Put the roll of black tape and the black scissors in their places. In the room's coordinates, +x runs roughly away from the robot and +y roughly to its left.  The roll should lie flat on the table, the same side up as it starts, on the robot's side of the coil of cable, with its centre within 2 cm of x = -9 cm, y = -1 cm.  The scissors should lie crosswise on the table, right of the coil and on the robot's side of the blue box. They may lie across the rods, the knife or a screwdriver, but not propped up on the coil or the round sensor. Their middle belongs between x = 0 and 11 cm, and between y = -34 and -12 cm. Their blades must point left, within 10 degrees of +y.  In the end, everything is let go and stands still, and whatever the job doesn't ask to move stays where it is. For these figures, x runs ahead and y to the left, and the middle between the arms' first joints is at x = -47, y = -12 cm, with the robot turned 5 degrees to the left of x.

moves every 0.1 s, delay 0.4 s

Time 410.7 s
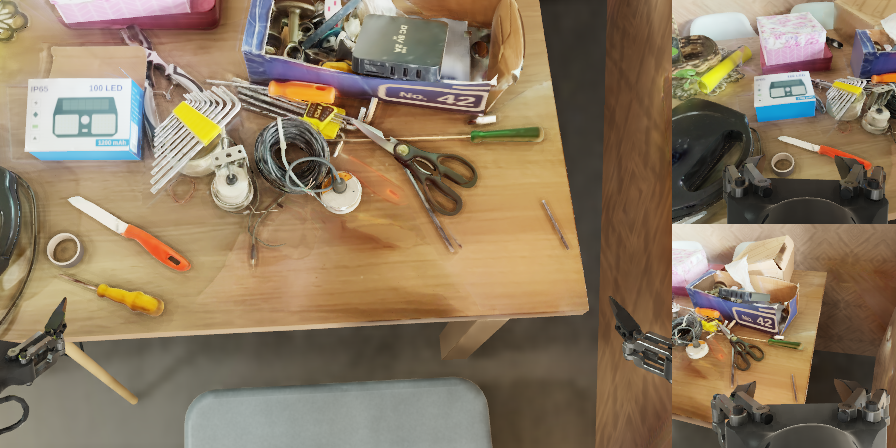C573 R581718302475559577595501530090e604649156 L413735304506560579600499493075e420684159

L497533514499495499500
L497526510498495500500
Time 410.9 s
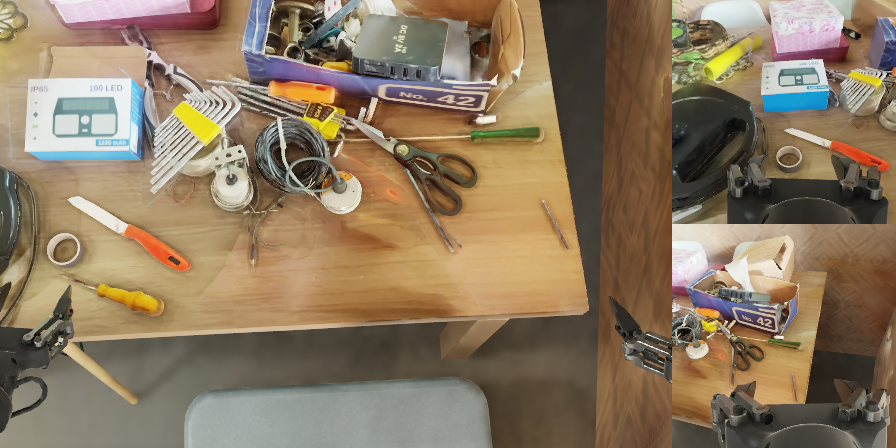C573 R581718302475559577595501530090e604649156 L412743308502561579600499498070e421688163

L498513506499497500500
L502504502e494499503
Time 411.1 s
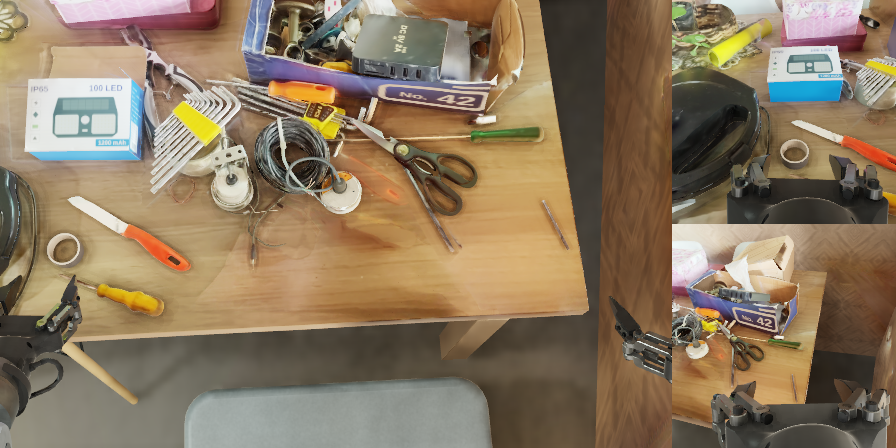C573 R581718302475559577595501530090e604649156 L411751312498563578600499503067e420693168

Le492497500
hold
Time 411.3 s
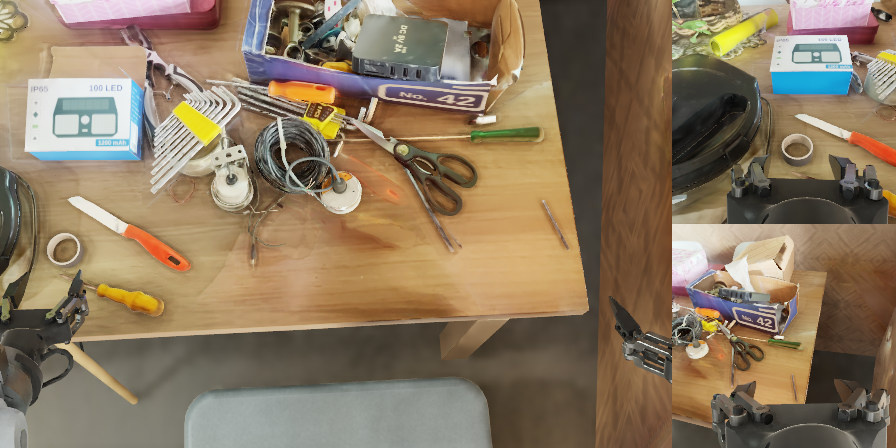C573 R581718302475559577595501530090e604649156 L410757315495563577600499507067e422696172

hold
hold
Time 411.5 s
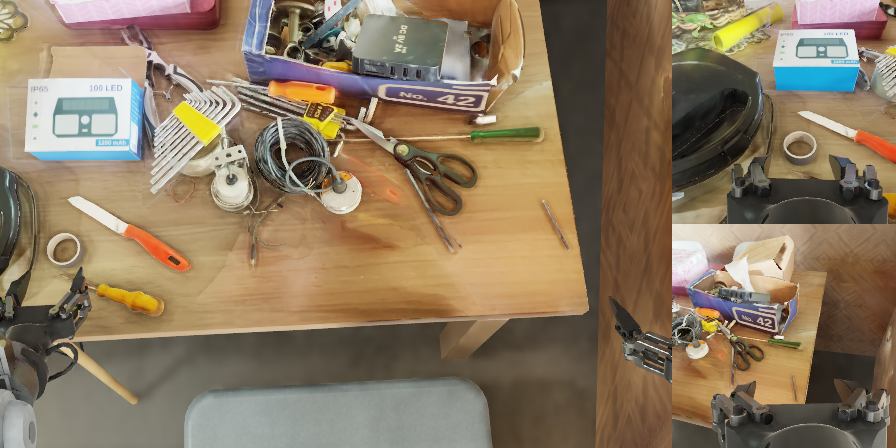C573 R581718302475559577595501530090e604649156 L410759316494564577600498509067e422697173

hold
L500506507500500500493
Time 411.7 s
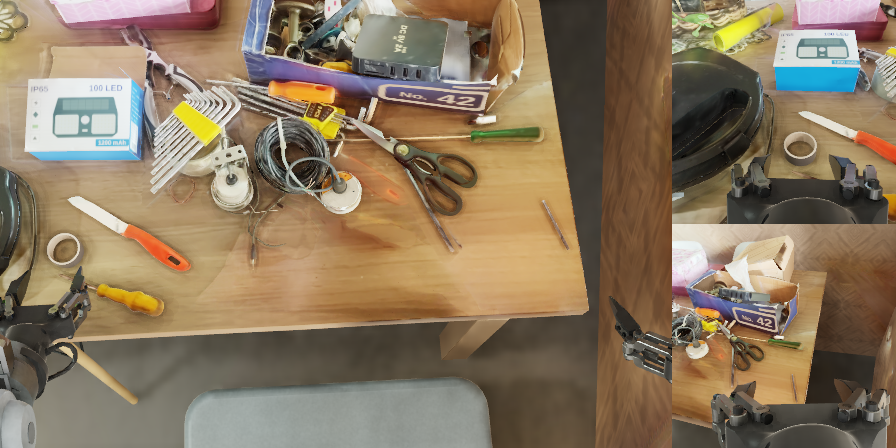C573 R581718302475559577595501530090e604649156 L410759316494564577600498509067e421697173

L500512514500500500493
L499516519500500500494
L499517520e490508522
L498514516e488504517
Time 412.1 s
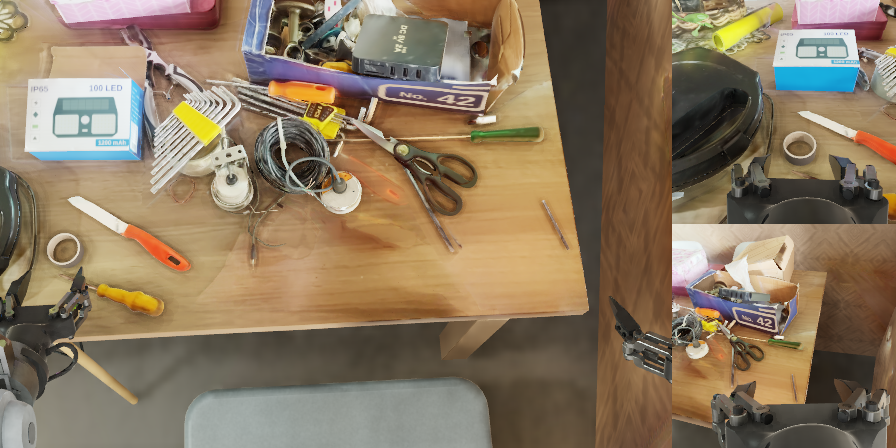C573 R581718302475559577595501530090e604649156 L410760317495564577600498509065e421697174

L498510511
L499505505500500501469
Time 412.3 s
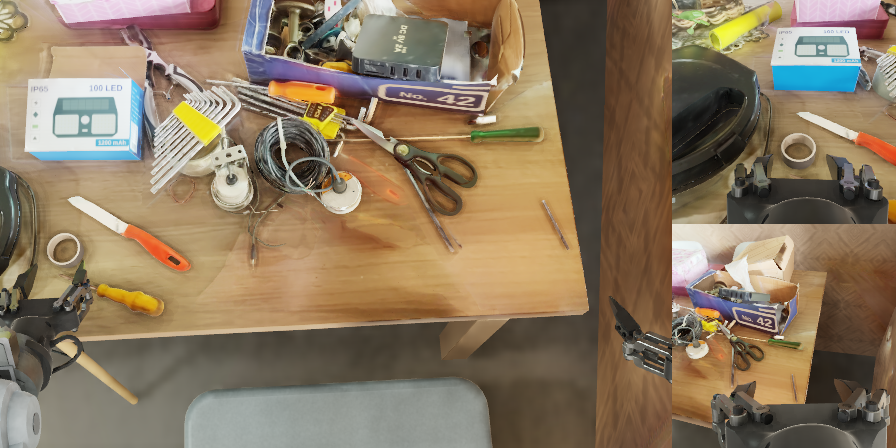C573 R581718302475559577595501530090e604649156 L410762320495564577600498509061e420699177

L499502502500500501469
L499500500500500500479
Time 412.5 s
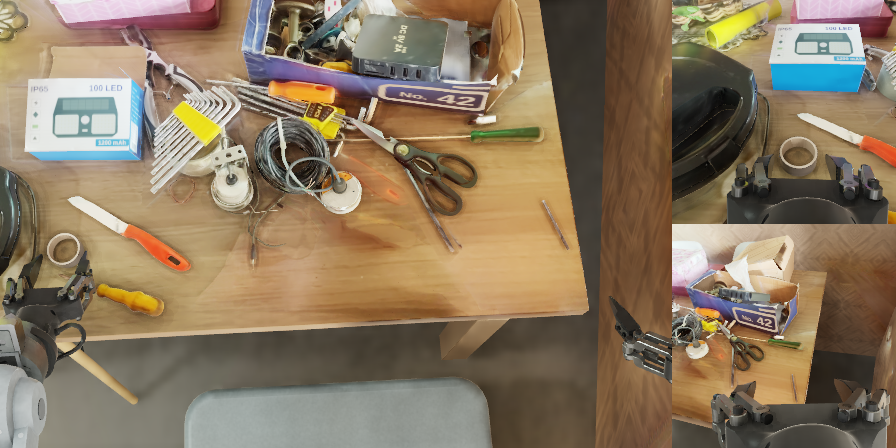C573 R581718302475559577595501530090e604649156 L410766324495564577600498509060e418700181

L499500500500500500486
L499500500500500500486
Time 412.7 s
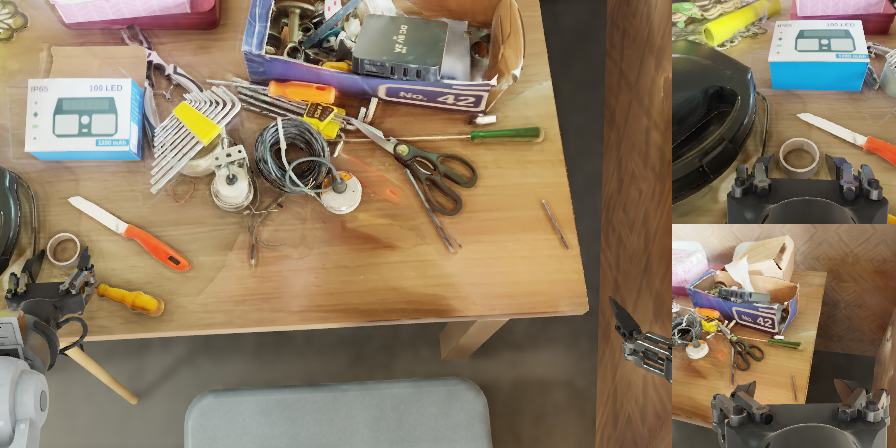C573 R581718302475559577595501530090e604649156 L410767325494564577600498508050e418701182

L499500500500500500486
hold
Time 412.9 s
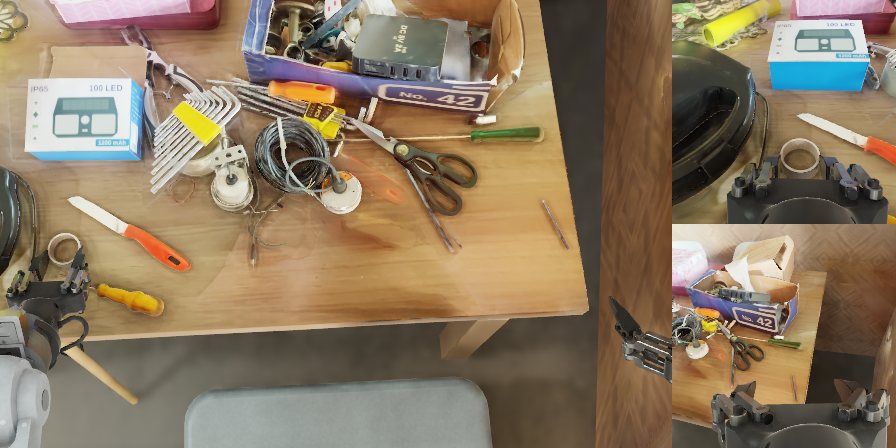C573 R581718302475559577595501530090e604649156 L410767325494564577600499508043e417701183

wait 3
L500491500
L501482500
L513472500500504500490
L525468499500508500490e480488497
L544477498501515500490e471484500
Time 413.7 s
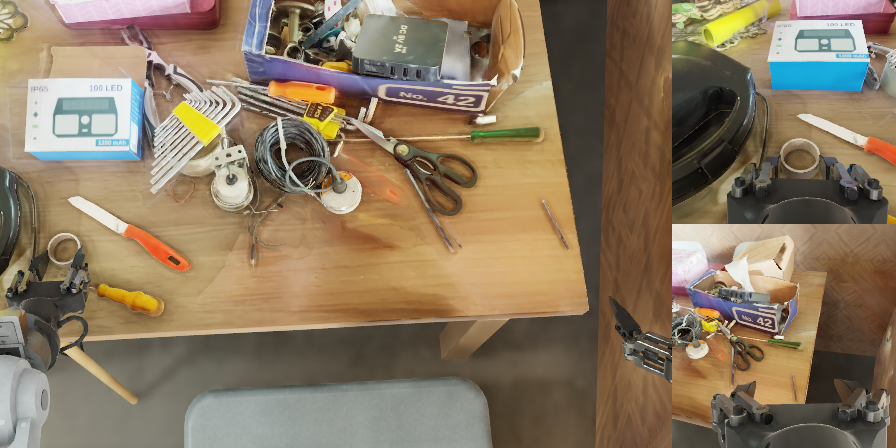C573 R581718302475559577595501530090e604649156 L410767325495564577600498508043e417701183

L559491495501521501490
L565499492500523500490
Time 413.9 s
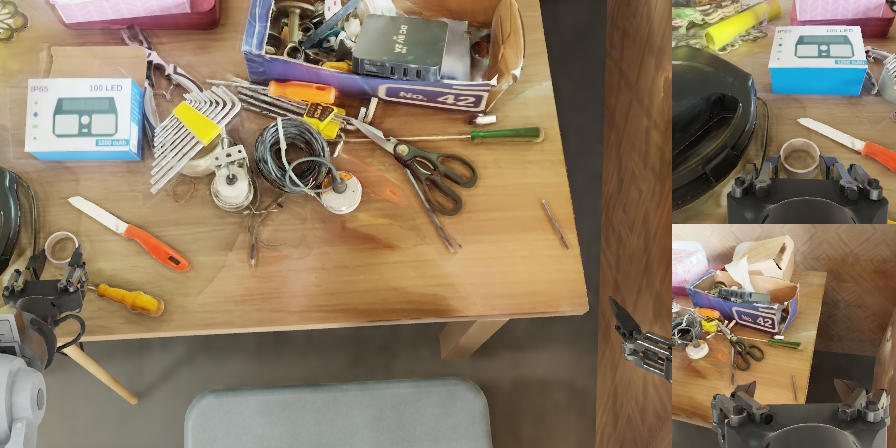C573 R581718302475559577595501530090e604649156 L412762325496565576600498507043e415699182

L564499493500523500490
L563498495500522500490
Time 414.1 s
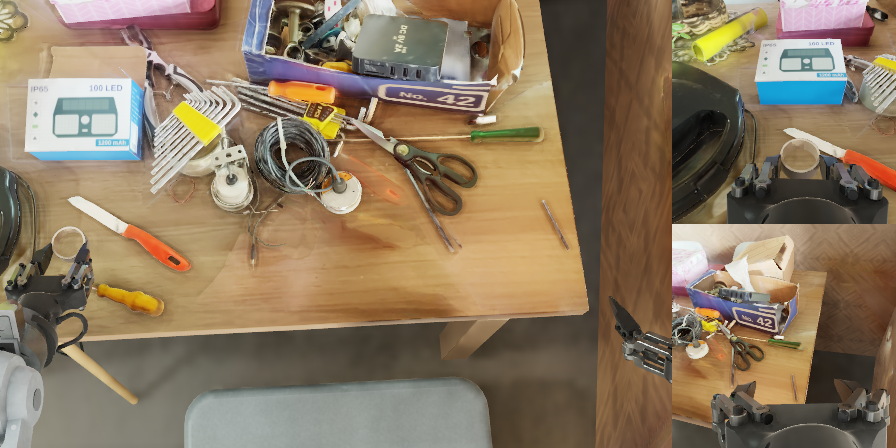C573 R581718302475559577595501530090e604649156 L419756325503564577600499497043e411697181

L564498494500522500490e476495529
L564498494500523500490e478496534
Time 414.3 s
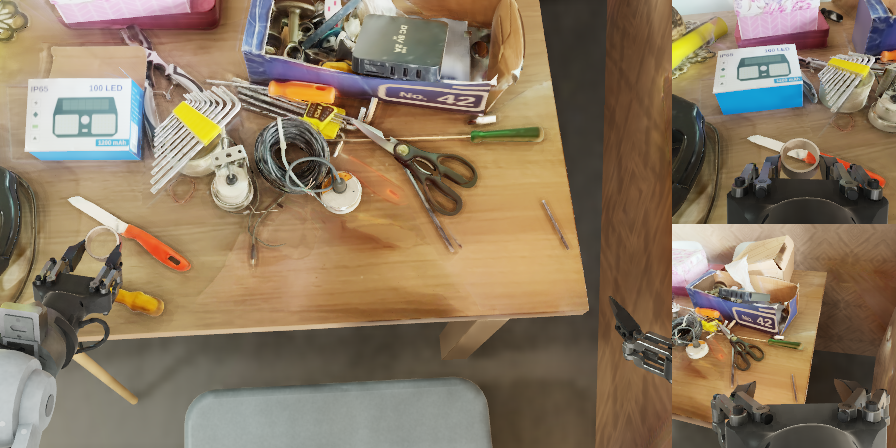C573 R581718302475559577595501530090e604649156 L432757323516564575598498481043e405694183

L564499494500523500490
L560504495500520500490
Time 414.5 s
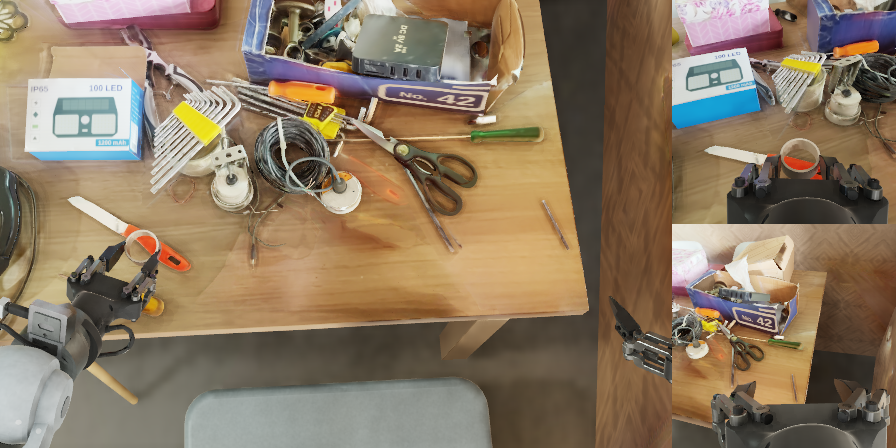C573 R581718302475559577595501530090e604649156 L445757322528564571594499465043e400693187

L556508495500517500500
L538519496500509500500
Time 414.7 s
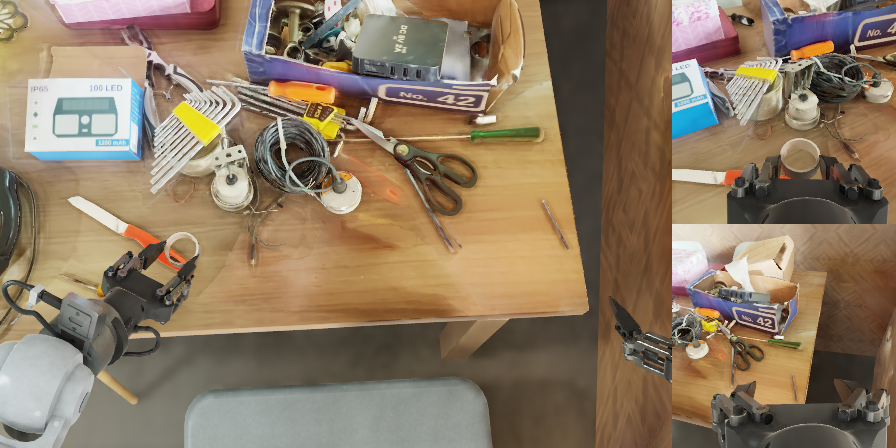C573 R581718302475559577595501530090e604649156 L455756321536564568589499454043e397692191

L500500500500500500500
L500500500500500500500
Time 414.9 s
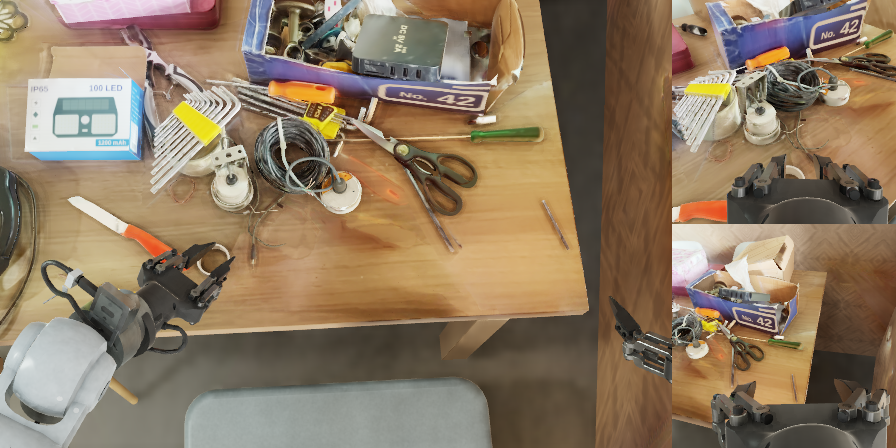C573 R581718302475559577595501530090e604649156 L467756320546564561580499440031e395693198

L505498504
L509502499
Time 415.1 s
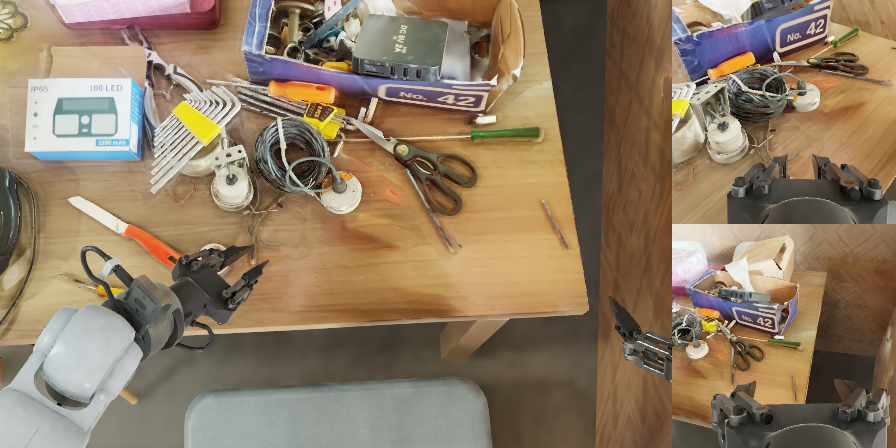C573 R581718302475559577595501530090e604649156 L477759320552564556574499432029e395695203

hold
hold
